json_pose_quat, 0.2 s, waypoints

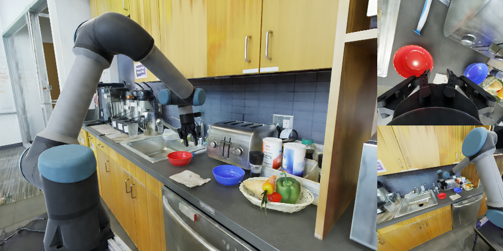R 578 239 125, 1 -20 -98, 36 -91 20, 47. Camera -55 -538 416, 61 77 -19, 78 -63 -2
{"arm": {"position": [0.578, 0.239, 0.125], "rotation": [0.102, 0.978, 0.180, -0.011], "gripper": 0.047}}

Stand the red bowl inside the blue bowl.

{"arm": {"position": [0.549, 0.344, 0.105], "rotation": [0.123, 0.977, 0.174, 0.010]}}
